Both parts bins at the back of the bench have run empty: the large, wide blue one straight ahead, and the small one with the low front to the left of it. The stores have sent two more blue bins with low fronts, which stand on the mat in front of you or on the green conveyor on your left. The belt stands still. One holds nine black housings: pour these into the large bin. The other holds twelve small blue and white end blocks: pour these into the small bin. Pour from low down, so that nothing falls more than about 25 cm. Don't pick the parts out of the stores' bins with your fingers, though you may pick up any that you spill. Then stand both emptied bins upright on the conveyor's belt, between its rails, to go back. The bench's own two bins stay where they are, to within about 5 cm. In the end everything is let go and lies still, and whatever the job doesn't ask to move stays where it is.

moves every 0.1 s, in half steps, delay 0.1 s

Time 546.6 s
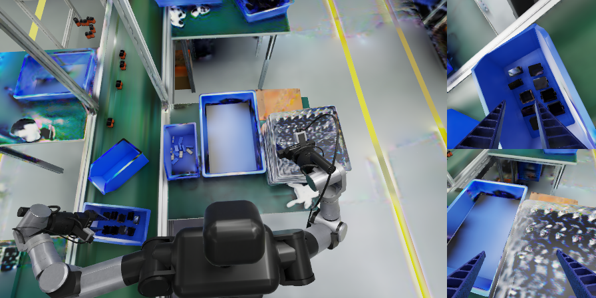C571 R572741347472558576594501534104e606742252 L366774252554584498457525413044e378698211

L504484432470462497500e507478473
L502484444472466497500e506480481
L501486456478472498500e506484487
L502490468484482498500e503488490
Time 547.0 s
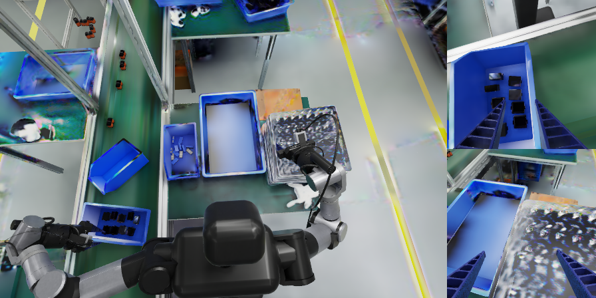C571 R572741347472558576594501534104e606742252 L366771240557582495483506402044e379694206

L500494480490490499500e503492494
L501496492e500496496
hold
hold
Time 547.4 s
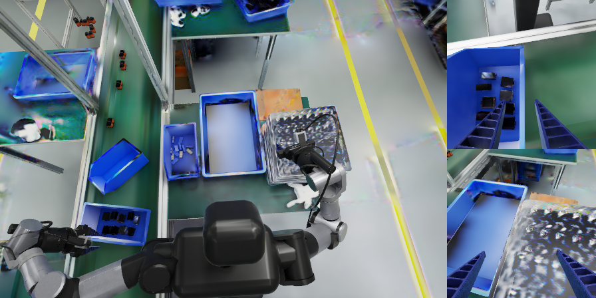C571 R572741347472558576594501534104e606742252 L366770236558582494490500401044e380692205

hold
hold
L500508500
L500518500
L498526502
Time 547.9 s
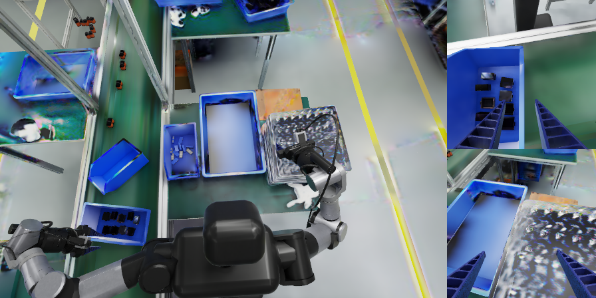C571 R572741347472558576594501534104e606742252 L367771236558581494490500401044e380692206

L498528502e496492514
L498528502e496490516
L497528494
L498530498
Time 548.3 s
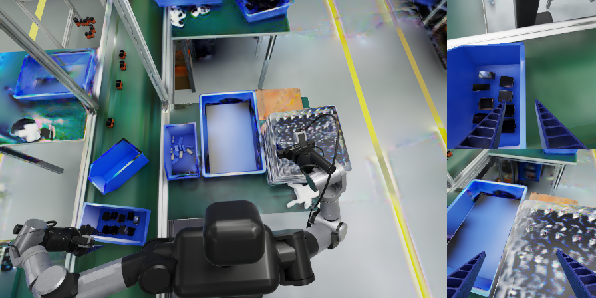C571 R572741347472558576594501534104e606742252 L367776236558581494490500401044e379692208

L498528502
L498528502
L498530502
L498530500e497506510
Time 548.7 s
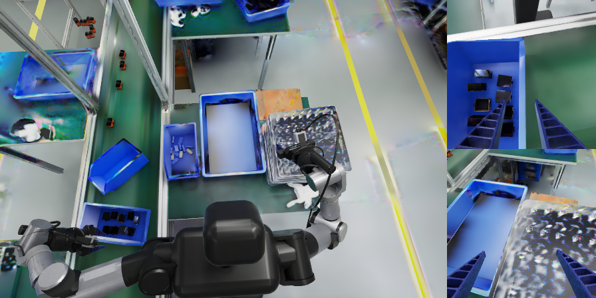C571 R572741347472558576594501534104e606742252 L367782236558581494490500401044e378695209

L498530500e497506510
L496528500
L498528502
L498518500
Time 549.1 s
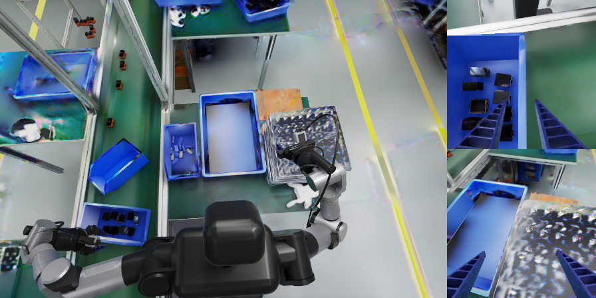C571 R572741347472558576594501534104e606742252 L367787236558581494490500401044e378697211

L498514500502500502482
L496514500502500502482
L500510500500500500463
L498504500500498500473
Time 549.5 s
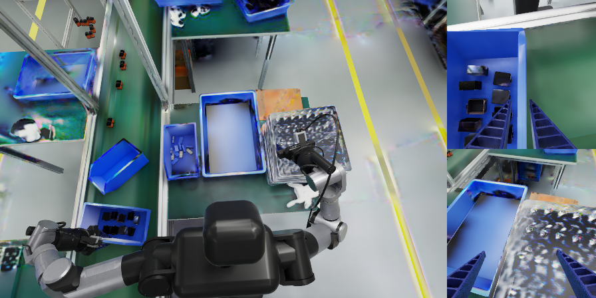C571 R572741347472558576594501534104e606742252 L366790236557582494490500401021e378699211

L498500500500500500487
L498500500500500500493
L498500500500500500493
L500502500500498500493
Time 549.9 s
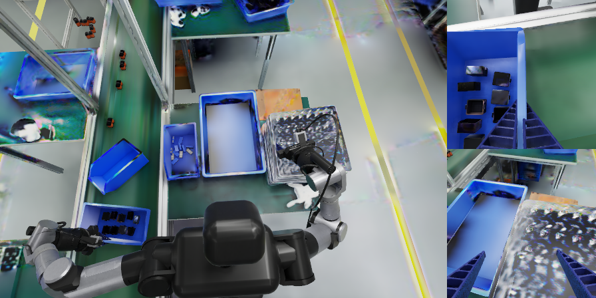C571 R572741347472558576594501534104e606742252 L366790236557582494490500401008e378700211

L498496500
L498488500
L500478500
L503470506500504500493
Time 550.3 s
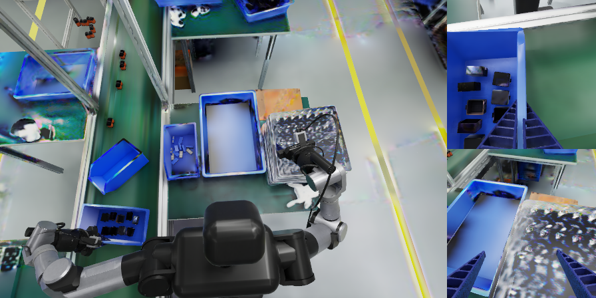C571 R572741347472558576594501534104e606742252 L366789235557582494491499400008e378699211

L507470507500520498493
L511472507498532498493
L513478508498538498493e496474534
L513482508498540496493
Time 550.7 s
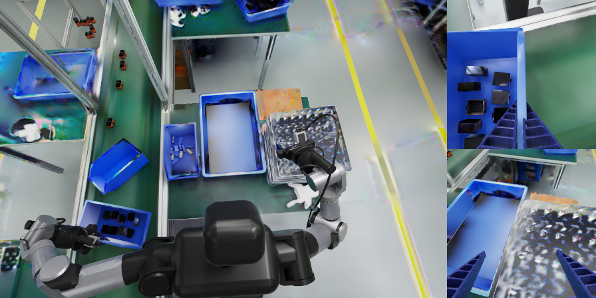C571 R572741347472558576594501534104e606742252 L367784236556581485476498403008e378695214

L511486505496538496493
L511486505496536496493
L507490507500522498493
L504496504500508498493
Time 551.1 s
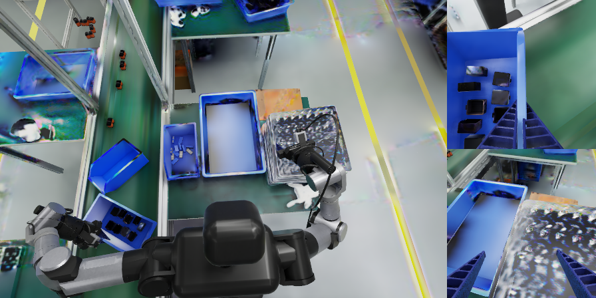C571 R572741347472558576594501534104e606742252 L369782236552580470453497412008e377692219

hold
L502498502e501492506
Le502490504
hold
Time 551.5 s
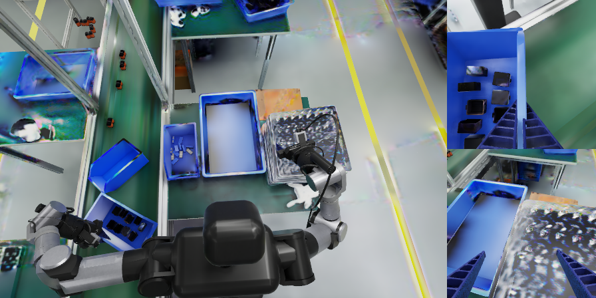C571 R572741347472558576594501534104e606742252 L369782236552580469452498412008e377692220

hold
L504498502
hold
hold
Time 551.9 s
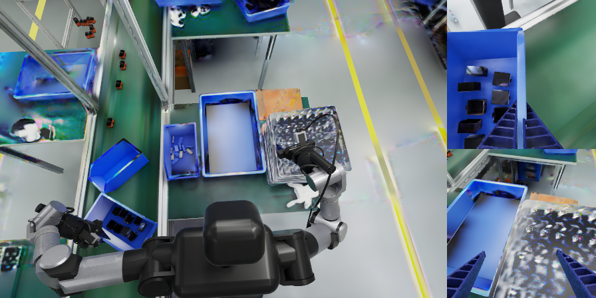C571 R572741347472558576594501534104e606742252 L369781236552579469452498413008e377691220

hold
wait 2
L500500502e500498500
L503502508504502498493e500500502
L506502521508506499493e500504502
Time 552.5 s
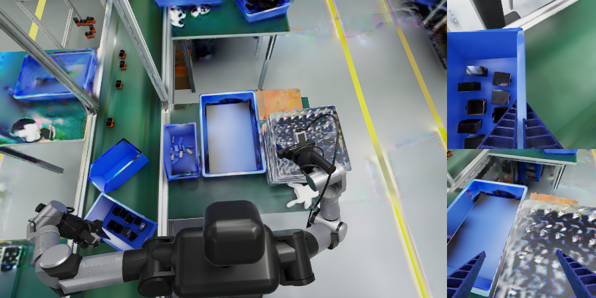C571 R572741347472558576594501534104e606742252 L369781237552579469451498413008e377691221

L509502529510512497493e500508504
L514504538513516493493e499512508
L519504546515518492493e499514512
L522502553517520492493e499514512
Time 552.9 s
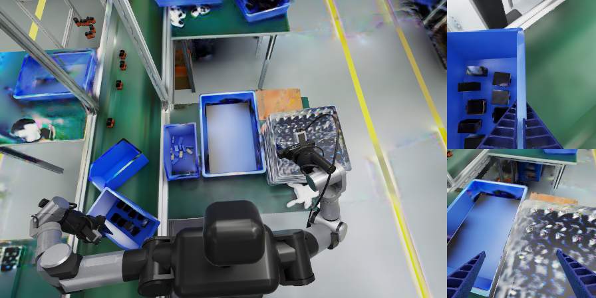C571 R572741347472558576594501534104e606742252 L371782243552580471443506418008e377692222

L525500561521524492493e498516514
L532500570523528493493e498518516
L536496577525532491493e499518522
L539492583527536491493e501518528
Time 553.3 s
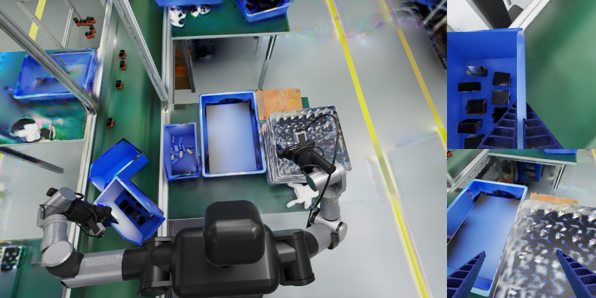C571 R572741347472558576594501534104e606742252 L377782256551582473430521431008e377695225

L540488587527538493493e500516532
L546482592529540493493e502516536
L547476596531542493493e503512541
L549470598531544495493e505508545
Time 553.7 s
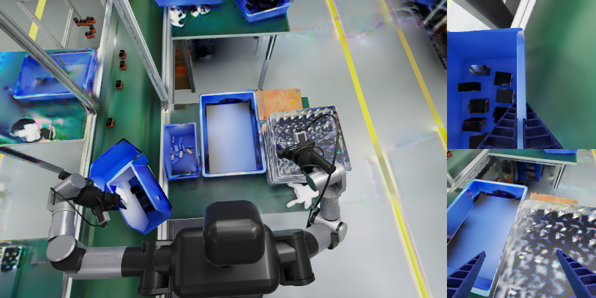C571 R572741347472558576594501534104e606742252 L385779274548585476416536459008e377698231

L551462598530544497493e507506547
L555456597532546498493e509502547
L558450595532546500493e510496550
L556444593532546504493e514490550
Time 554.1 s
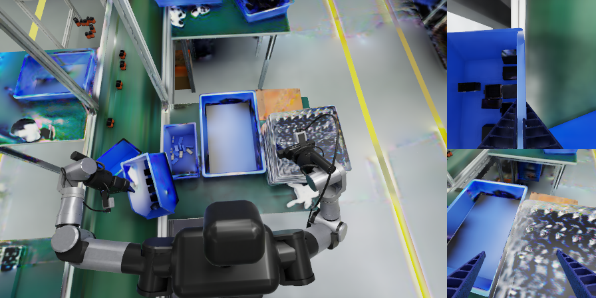C571 R572741347472558576594501534104e606742252 L394772293542589481409542496008e379699241

L556438591532546506493e516484550
L557434585532546506493e517480548
L555430579531544508493e519476544
L552428570529542509493e520472540
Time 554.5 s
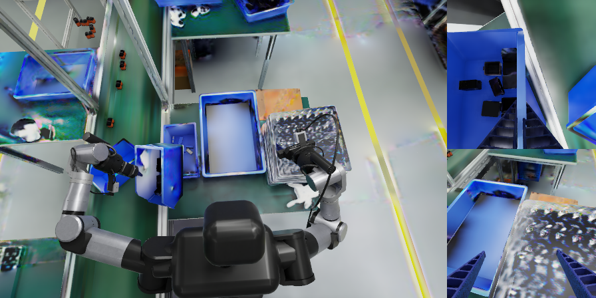C571 R572741347472558576594501534104e606742252 L405760310533594489413535534008e382696250

L551426564529540511493e520470538
L548428560527538511493e520470535
L544428551527534513493e521468531
L539432545525530513493e519468524
